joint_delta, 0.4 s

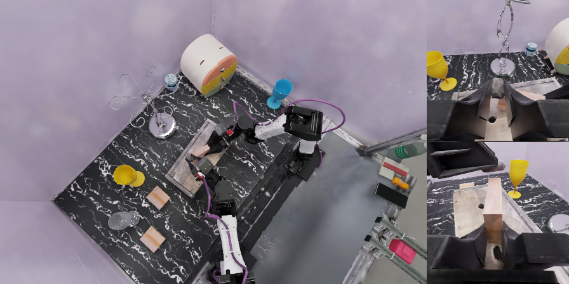R joints 26 108 44 72 -45 6, 361 5 167, 32 94 8, 95 -32 0, 21. L joints -45 84 45 41 -39 0, 375 75 249, 99 -11 3, -11 -99 4, 23. Camera 207 161 1056, 16 -23 -96, -79 -62 1

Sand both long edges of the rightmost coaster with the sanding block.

R500500500500500500479 L491530510535476506477
